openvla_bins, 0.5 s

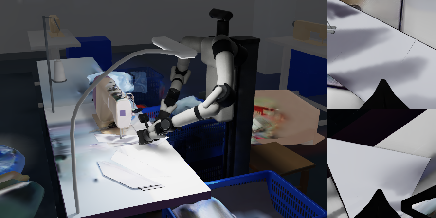R -42 139 1965, -38 92 -11, -3 -13 -99, 0. L -106 154 1923, -38 32 87, 88 -16 45, 0. Camera 819, 0 -94 -34

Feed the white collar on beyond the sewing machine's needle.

99 129 126 128 91 115 0 111 132 118 128 88 113 0
